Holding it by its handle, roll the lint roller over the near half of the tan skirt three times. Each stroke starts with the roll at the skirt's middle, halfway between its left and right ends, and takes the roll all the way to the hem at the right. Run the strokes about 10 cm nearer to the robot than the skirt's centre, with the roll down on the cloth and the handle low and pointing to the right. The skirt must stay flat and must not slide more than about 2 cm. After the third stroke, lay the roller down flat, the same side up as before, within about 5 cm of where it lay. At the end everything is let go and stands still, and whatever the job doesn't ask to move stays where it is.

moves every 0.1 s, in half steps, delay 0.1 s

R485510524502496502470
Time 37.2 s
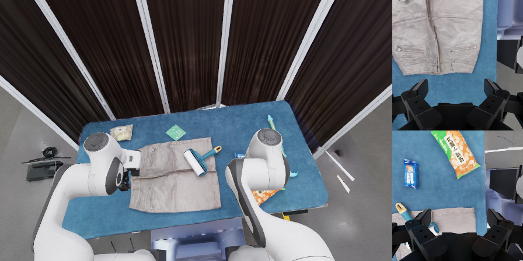C560 R550725320500600498503498400085e554636205 L424721319500600501507501400085e428637200

R468522546505492505470
R471520541504494502474
R475522539500494502483
R473516543500490504493
R461526558499488506500
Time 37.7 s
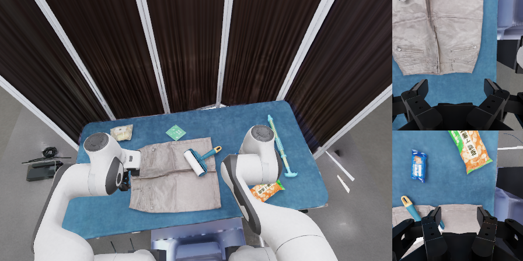C560 R544729329498600501509501400055e554633214 L424721319500600501507501400085e428637200

R461534558497488506500
R463530556499488508500
R463528554499486508500
R465532554497486508500
R465534554497486506500
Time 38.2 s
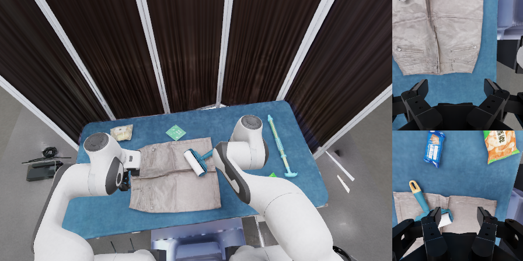C560 R535737343492600499520501402056e553629234 L424721319500600501507501400085e428637200

R465532554497486508500
R465536552499486508500
R466538550497484508500
R468540550497484506500
R466542548497486506500
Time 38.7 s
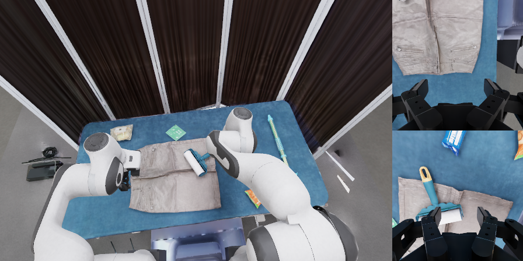C560 R526746355487599496534500406056e550630253 L424721319500600501507501400085e428637200

R468544548497486508500
R468546545497486508500
R470550545497488506500
R473552541497488506500
R473554537497488506500
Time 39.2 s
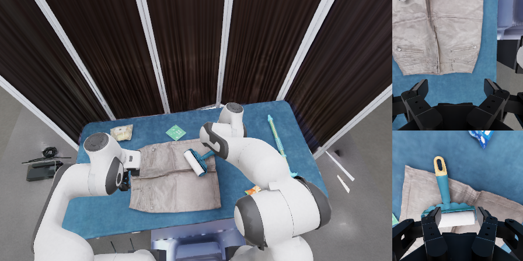C560 R519758367483598491545500411056e546636271 L424721319500600501507501400085e428637200

R480556532498492504500
R485552524498494504500
R488546515498494504500
R490534515
R493526511500496502500
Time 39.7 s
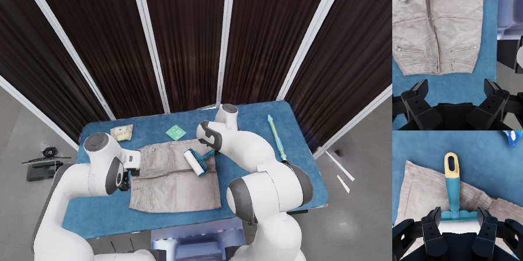C560 R515771373480597488551500414056e544643284 L424721319500600501507501400085e428637200

R493522507
R498522504
R498518504
R496518502
R496516503
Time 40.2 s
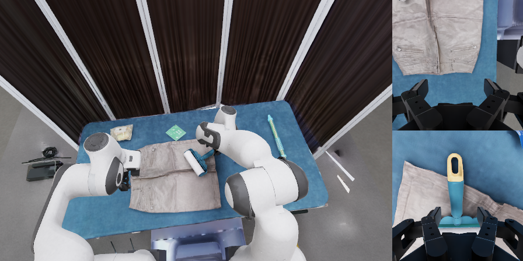C560 R514776374480597488552500415056e543646287 L424721319500600501507501400085e428637200

R498516504
R498514504
R498508502
R498504500
hold
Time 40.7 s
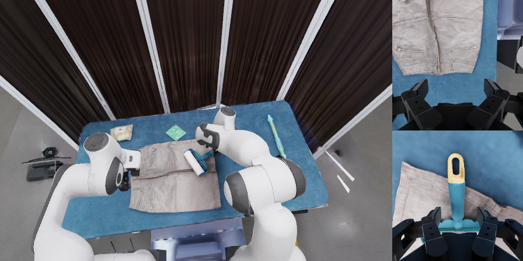C560 R514779374480597488552500415056e542647289 L424721319500600501507501400085e428637200

hold
R494518499
R492532499500498502500
R492540499498498504500
R494530501
R496516503
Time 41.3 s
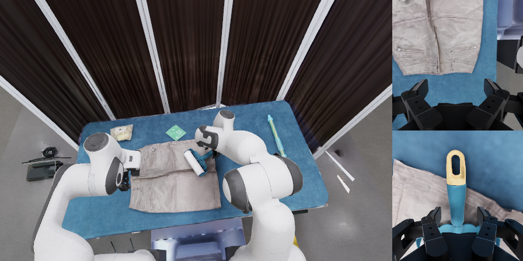C560 R512785374479597487553500415056e542649292 L424721319500600501507501400085e428637200

R494512499500498502500
R494516497
R496518500
R496516502
R494514501500498502500
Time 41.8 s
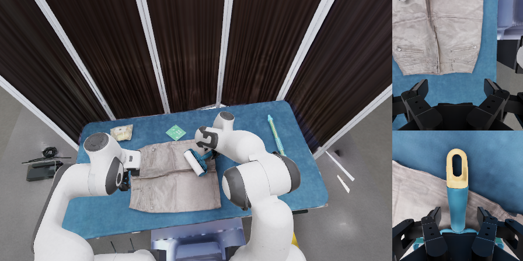C560 R512788373478597486554500416056e542651294 L424721319500600501507501400085e428637200

R496508502
hold
hold
hold
hold
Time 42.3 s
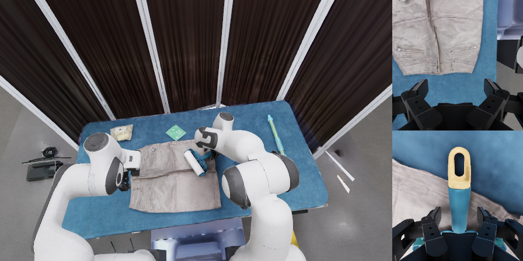C560 R511789374477596486554501416056e542652295 L424721319500600501507501400085e428637200

hold
hold
R500500498500500500460
R502500500500500500460
R502500500500500500460
R500498500500500500460
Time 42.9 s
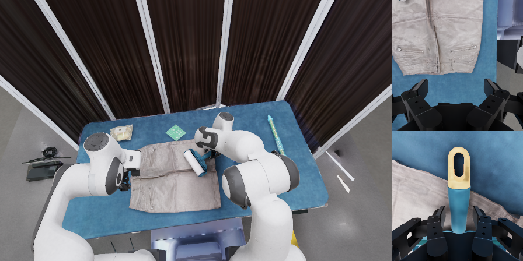C560 R511790374477596486554501416038e542652295 L424721319500600501507501400085e428637200

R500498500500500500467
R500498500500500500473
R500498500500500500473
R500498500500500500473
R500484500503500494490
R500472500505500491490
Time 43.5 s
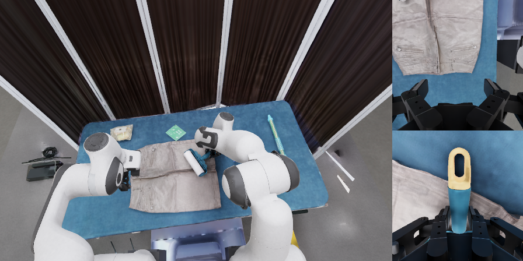C560 R511789374478596486554501416027e542651294 L424721319500600501507501400085e428637200

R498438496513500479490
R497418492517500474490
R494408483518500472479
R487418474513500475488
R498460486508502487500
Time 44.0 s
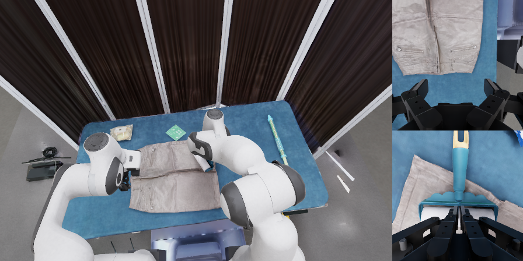C560 R509771372495600498555501416003e539642282 L424721319500600501507501400085e428637200

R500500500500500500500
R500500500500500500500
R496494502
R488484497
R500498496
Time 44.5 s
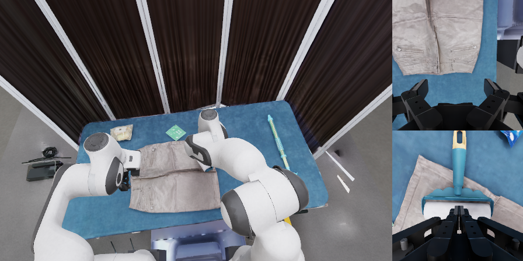C560 R507766371499600500555501416001e539640277 L424721319500600501507501400085e428637200

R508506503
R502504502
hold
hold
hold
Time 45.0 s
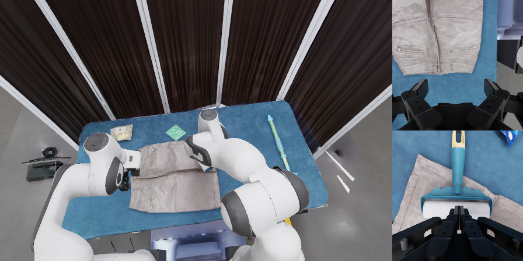C560 R507766370499600500555501416001e539639277 L424721319500600501507501400085e428637200

hold
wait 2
R507500505498500502540
R513500510498500504540
R522500515495500507540
R524500517493500511540
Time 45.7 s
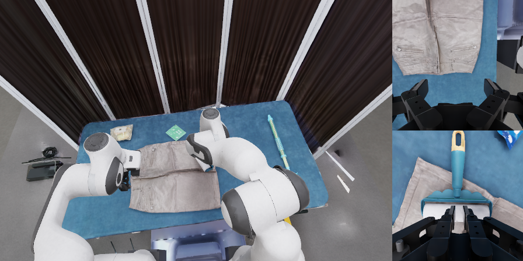C560 R510767372498600499554501416018e539640278 L424721319500600501507501400085e428637200

R526500519490500515533
R526498521488500517524
R531518524485500522516
R535538528483500526507
R527562525490500519500
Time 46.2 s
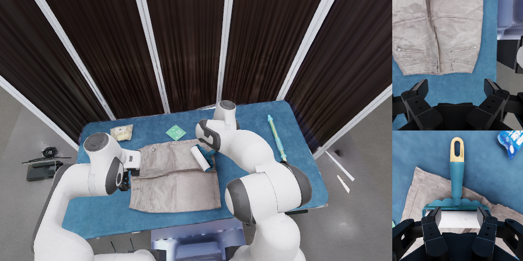C560 R518769377483598489554500416055e543643284 L424721319500600501507501400085e428637200

R512562516497500508500
R492548503
R494526501
R505520505
R502518504
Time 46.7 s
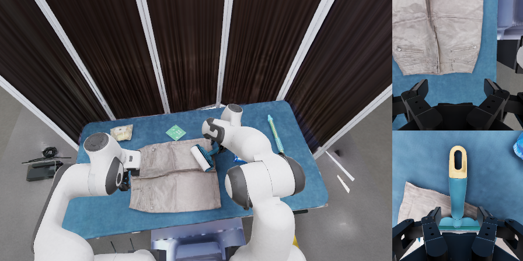C560 R521782380478597486553500415055e544650294 L424721319500600501507501400085e428637200

R498524502
R496524502
R498518502
R498512502
R498512502
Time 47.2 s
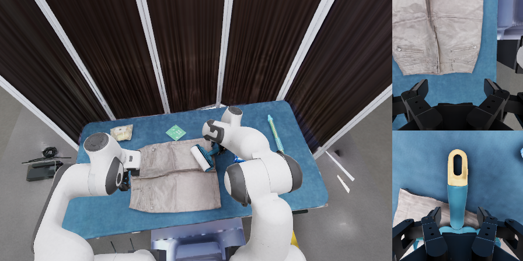C560 R522787380478597486553500415055e544653296 L424721319500600501507501400085e428637200

R498514502
R496514502
R496510502
R496504502
hold
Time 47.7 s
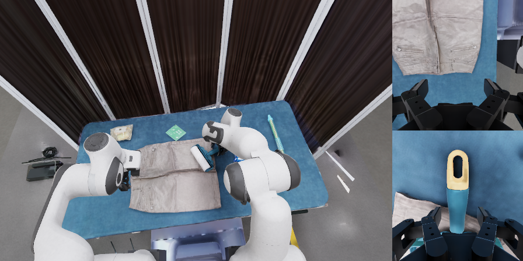C560 R522790380478597486553500415055e544654298 L424721319500600501507501400085e428637200

hold
hold
hold
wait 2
R498498500498502500460
R496498502498504500460
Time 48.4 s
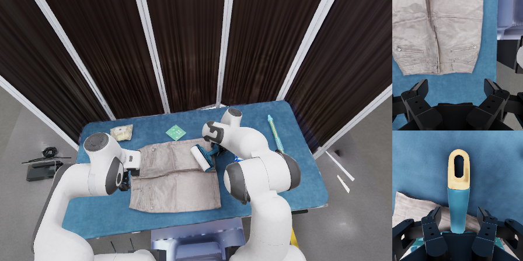C560 R521790380477596486553500415054e544655298 L424721319500600501507501400085e428637200

R498498502500502500460
R498500500500502500460
R498502498500500500467
R498502498500500500473
R498500498500500500473
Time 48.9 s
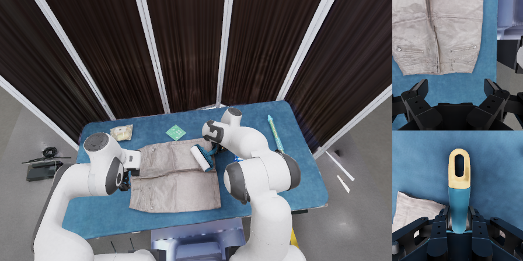C560 R521790380477596486552500415027e544654298 L424721319500600501507501400085e428637200

R498500498500500500473
R498486498503500494490
R498474498507500491490
R498438498513500479490
R499410494515502474490
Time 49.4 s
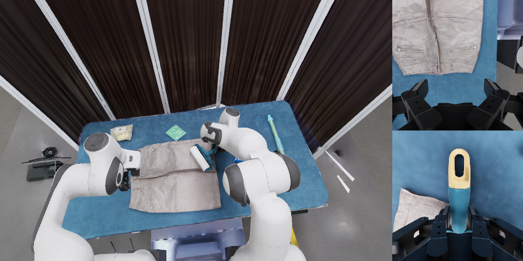C560 R520786380482598489552501415027e542652295 L424721319500600501507501400085e428637200

R492400485516502472490
R485410476513500475490
R496456485508500487490
R504486498
R513504506
